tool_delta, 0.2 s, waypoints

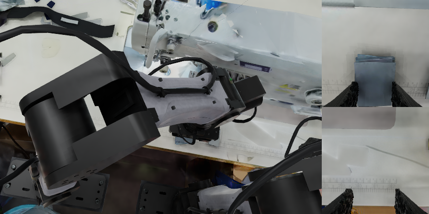R 417 644 99, 5 94 33, 99 1 -17, 44. L 143 684 151, -1 100 0, 99 1 -16, 36. Camera 708, 11 95 28, 99 -12 0

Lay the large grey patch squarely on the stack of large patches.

R500500500500500500501 L500500500500500500501
